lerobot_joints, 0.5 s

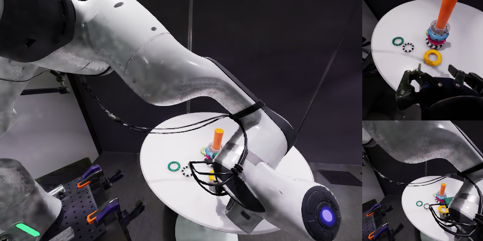R joints -28 46 -24 -94 65 108 41, 538 -360 74, 42 56 -72, 81 -58 2, 88. Camera 196 -489 514, 60 64 -48, 73 -69 -1
{"j1.pos": -27.9, "j2.pos": 46.4, "j3.pos": -24.0, "j4.pos": -94.4, "j5.pos": 65.2, "j6.pos": 107.5, "j7.pos": 40.9, "grip.pos": 100}

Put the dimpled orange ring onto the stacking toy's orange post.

{"j1.pos": -28.0, "j2.pos": 46.8, "j3.pos": -23.4, "j4.pos": -94.9, "j5.pos": 67.5, "j6.pos": 109.4, "j7.pos": 43.2, "grip.pos": 100}
